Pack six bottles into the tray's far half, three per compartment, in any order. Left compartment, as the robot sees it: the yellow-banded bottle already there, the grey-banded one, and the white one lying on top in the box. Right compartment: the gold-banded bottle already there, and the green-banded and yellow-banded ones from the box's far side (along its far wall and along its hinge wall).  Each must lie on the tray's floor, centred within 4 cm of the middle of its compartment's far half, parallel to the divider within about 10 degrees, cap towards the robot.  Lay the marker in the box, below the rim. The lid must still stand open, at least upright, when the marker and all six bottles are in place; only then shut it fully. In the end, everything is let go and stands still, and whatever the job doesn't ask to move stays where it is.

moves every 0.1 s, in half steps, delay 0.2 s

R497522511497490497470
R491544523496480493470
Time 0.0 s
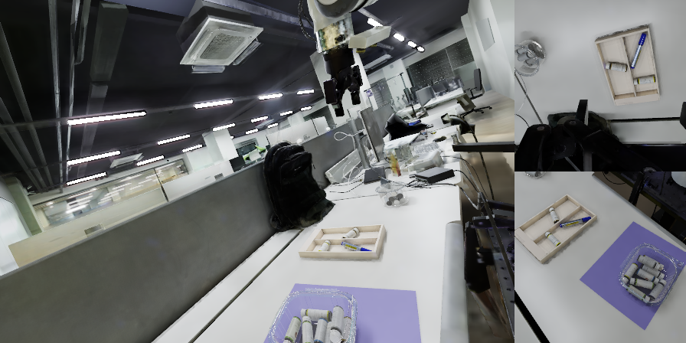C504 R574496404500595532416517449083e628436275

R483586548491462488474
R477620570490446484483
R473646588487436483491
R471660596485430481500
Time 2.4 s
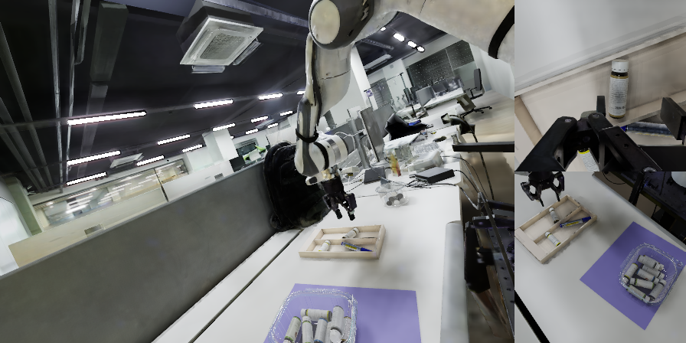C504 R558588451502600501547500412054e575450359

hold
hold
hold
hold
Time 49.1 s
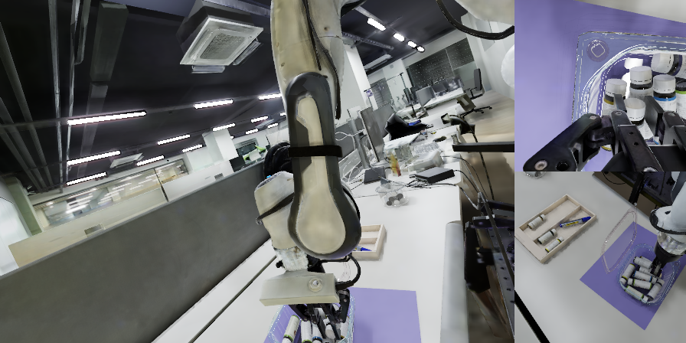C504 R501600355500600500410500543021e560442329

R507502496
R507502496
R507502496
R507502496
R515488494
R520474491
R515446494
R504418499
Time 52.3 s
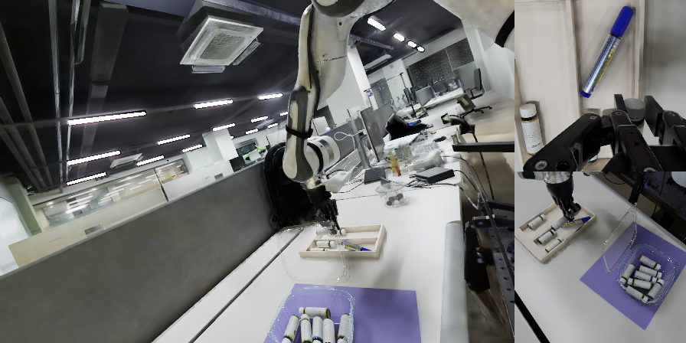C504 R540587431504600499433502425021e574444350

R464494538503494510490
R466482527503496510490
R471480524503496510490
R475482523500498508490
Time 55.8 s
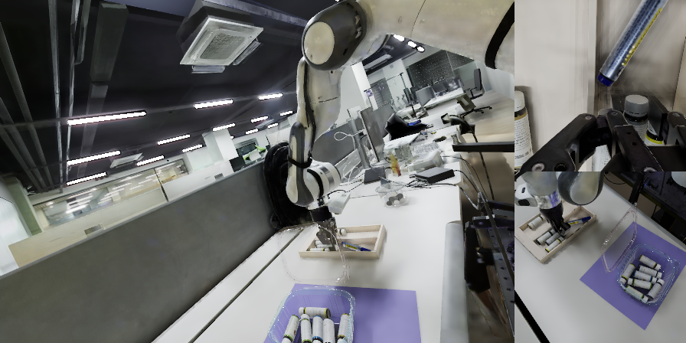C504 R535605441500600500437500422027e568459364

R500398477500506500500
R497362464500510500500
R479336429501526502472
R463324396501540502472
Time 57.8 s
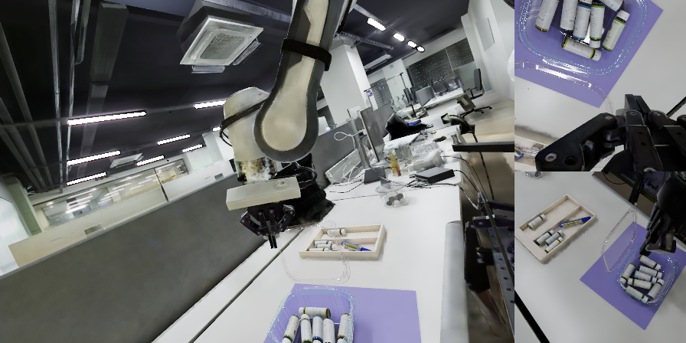C504 R488555373483596521403480512000e586428318

R462638481500544515500
R467606492501536510500
R468598496502530508500
R468586502504526507500
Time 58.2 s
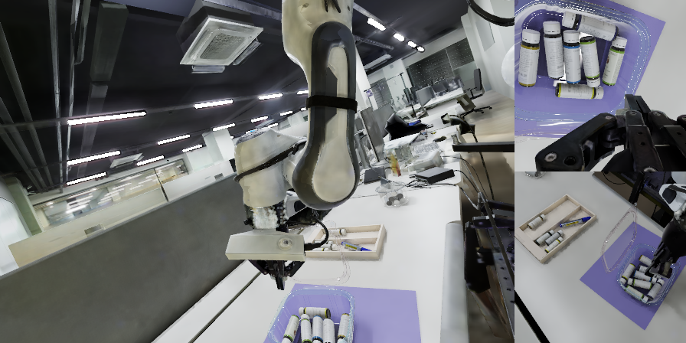C504 R484575366480595523409473531000e572434324

R473556509505520505500
R480536511505512503500
R483516515504508501500
R489502520504504501500
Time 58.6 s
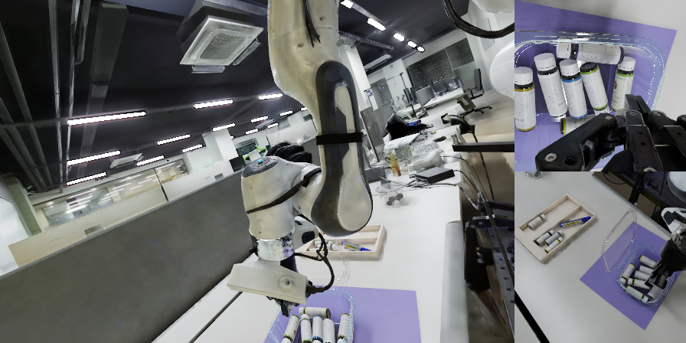C504 R482587364480595524414471541000e561440324

R490498519504504501500
R494498516504504501500
R495502514
R498504507
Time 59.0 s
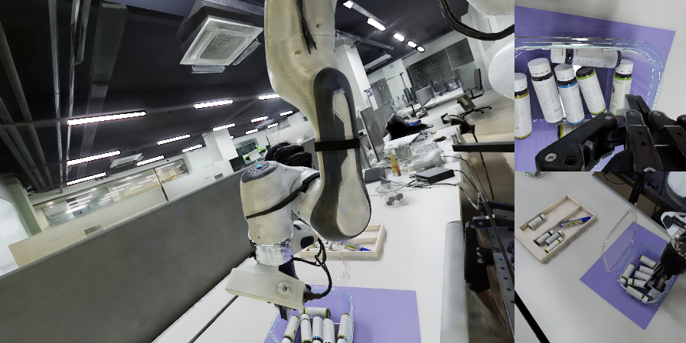C504 R481588365479595525415470542000e559441324

R498504501
hold
hold
hold
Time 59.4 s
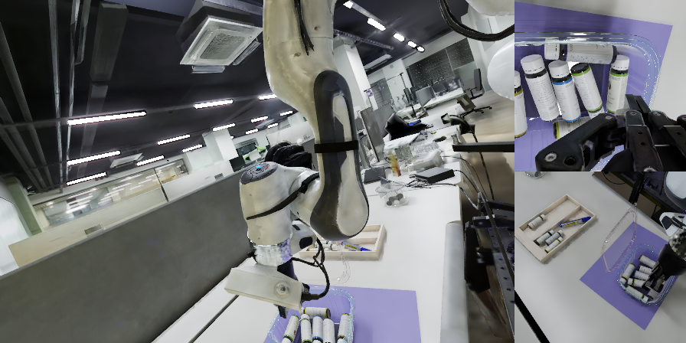C504 R480588366479594526415469543000e558442324

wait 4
R494520510
R488542518502502499500
R485558521
R480568520
R479562514
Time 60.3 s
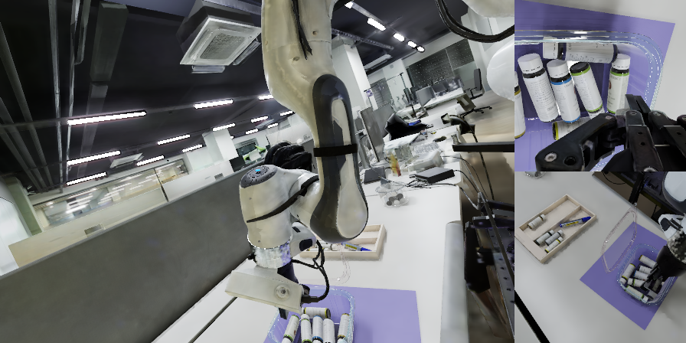C504 R480590367480594527415470543000e556443324

R478552512
R483534506
R488520503
R492510500
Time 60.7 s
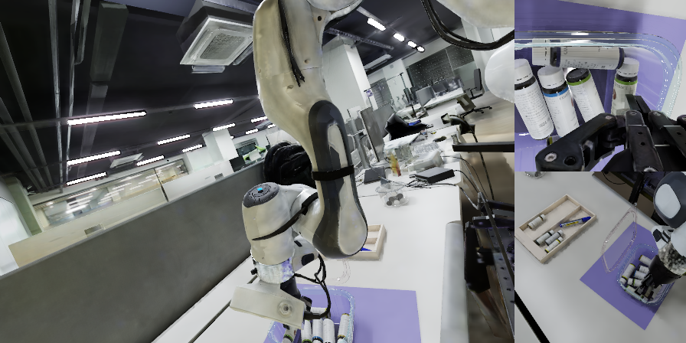C504 R479598369481594528415470544000e550449324

R493506498
R493508498
R493508498
R500510494
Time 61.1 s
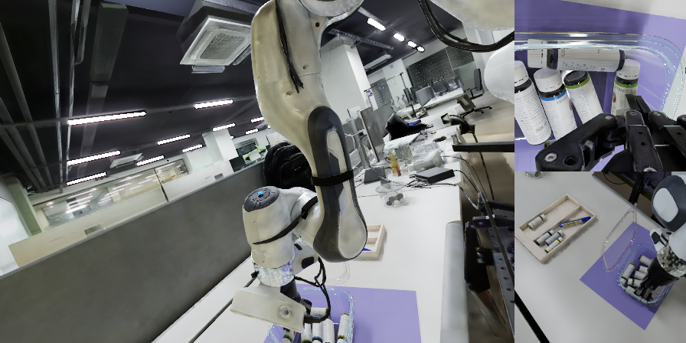C504 R478599370481594528415470544000e548451324

R508508490
R517508485
R526510481
R531510477
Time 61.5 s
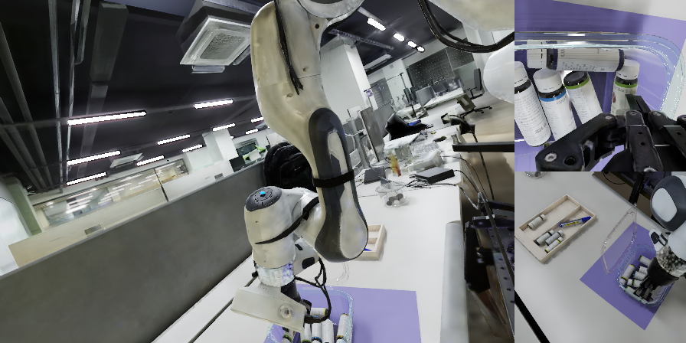C504 R478600370479594528416468543000e548451323

R539510473
R533508477
R528508480
R523506486
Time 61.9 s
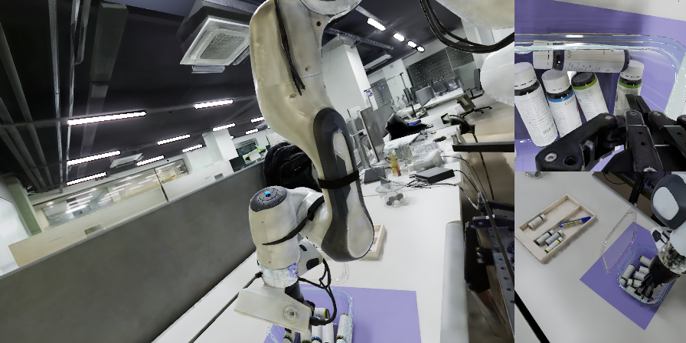C504 R479600369479593529416468543000e547451321

R520506489
R520504489
R518504489
R518504489
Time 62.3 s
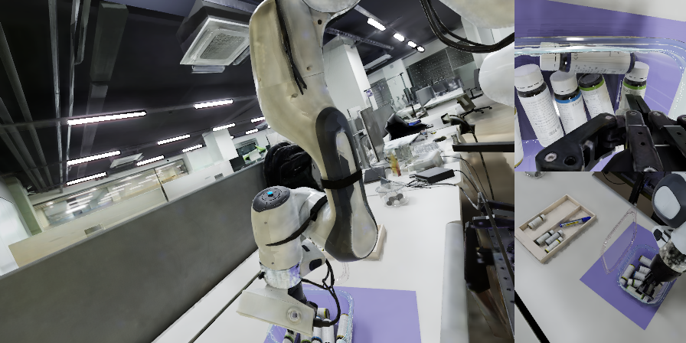C504 R480600368479594528416468543000e547451320

R516504492
R513502493
R511502495
R509502496
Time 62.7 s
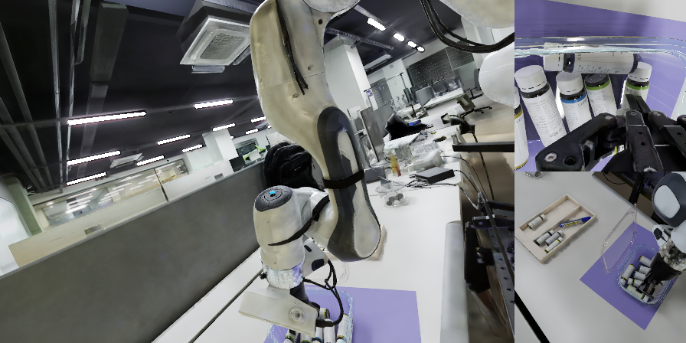C504 R481601367479594528416468543000e547451320

R509500496
R509500496
R509500496
R509500496
R509500496
R509500496
R509500496
R509500496
R509500496
R511492495
R513482495
R513474495
R511464495
R497472482485500506529
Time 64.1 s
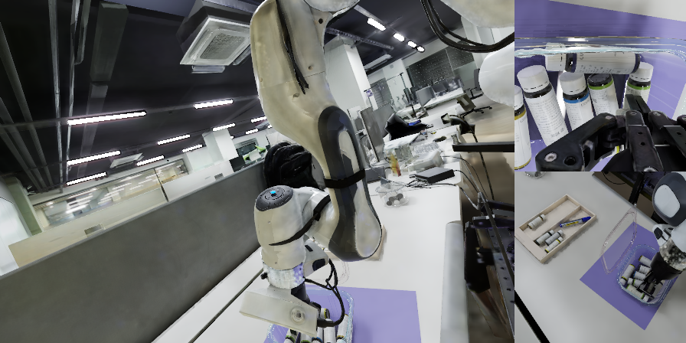C504 R482601367479594527416469543000e547451320

R486480471472496513529
R480482487476496512526
R479484507484496508518
R479494516493498504509
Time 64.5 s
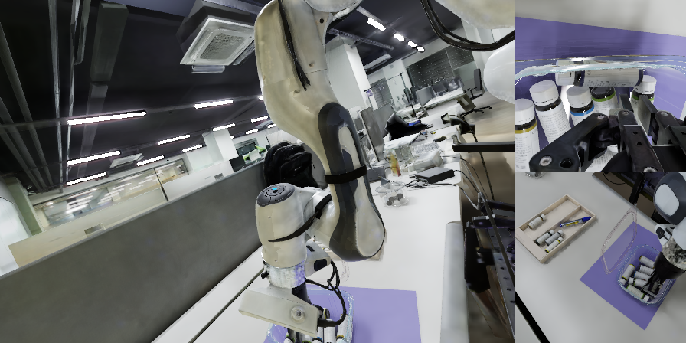C504 R481600363476595520416469546015e549450325

R477506514
R477514514
R477522514
R481524513
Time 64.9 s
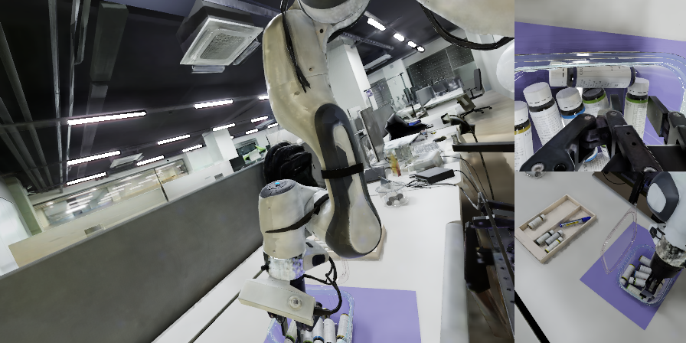C504 R480600363473595515417469547028e552450333

R487524512
R488518509
R492514508
R494512508
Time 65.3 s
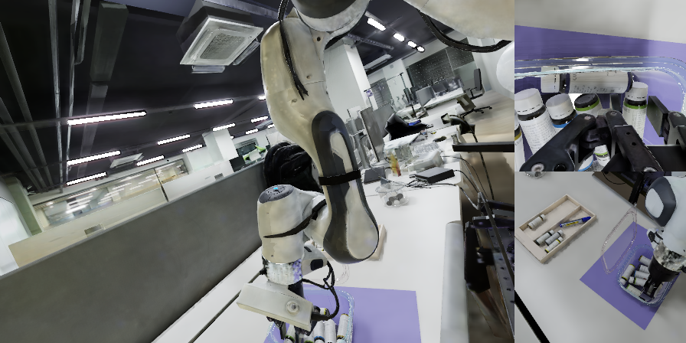C504 R478602364473595515417469547029e550451333

R496510507
R496510507502498499471
R496508507502498499471
R494502508502500499475
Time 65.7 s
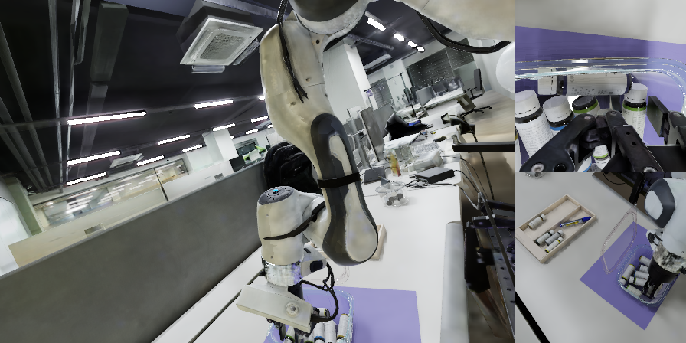C504 R478603364473595515417469547027e550452333

R495500505502500499477
R495500505500500500477
R495500505500500500477
R495500505
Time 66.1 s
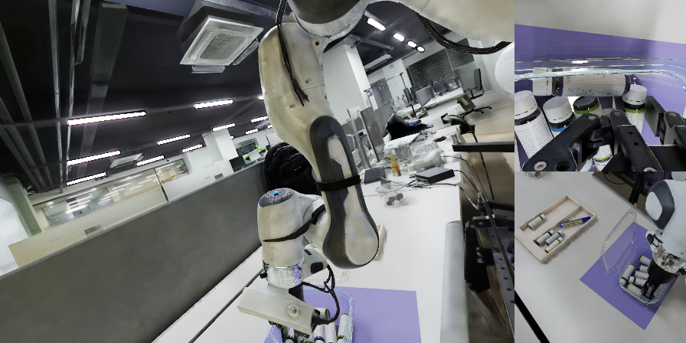C504 R478604364473595515417469546023e549453333

R495500505
R495500505
R497500505
R504486501
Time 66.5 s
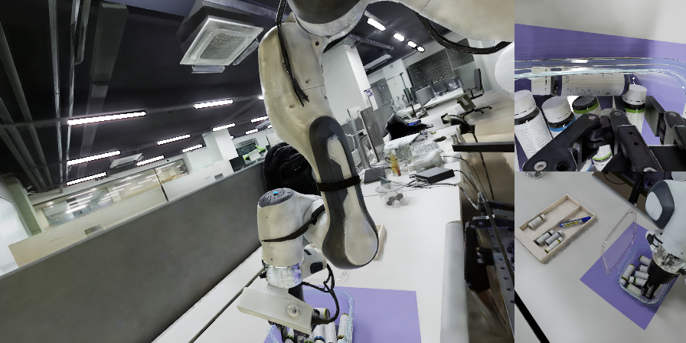C504 R478604364473595515417469546023e549453333

R512472497
R512446497
R510420497
R513378503501494498490
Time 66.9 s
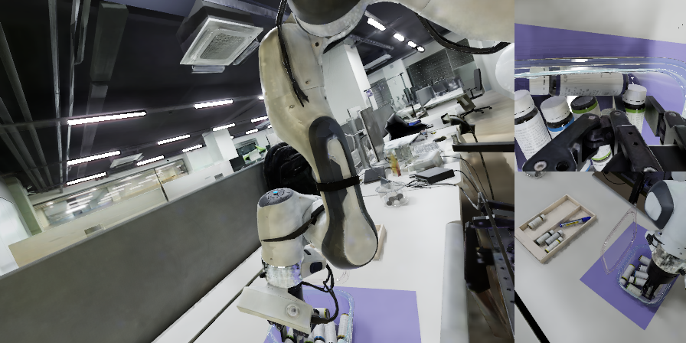C504 R478604365473595515417469546023e550452334

R519342510503486497490
R531334517503480497490
R545342521505474495490
R559362520504472493490
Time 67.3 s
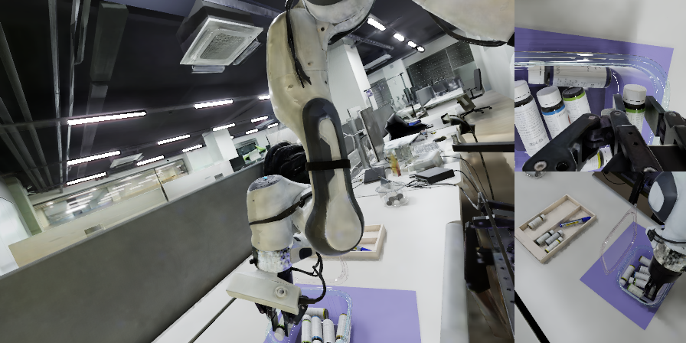C504 R475593365472595512415470544023e559447338

R564382514504470491490
R565392510506468490490
R563398513508468490490
R564400514508468490490
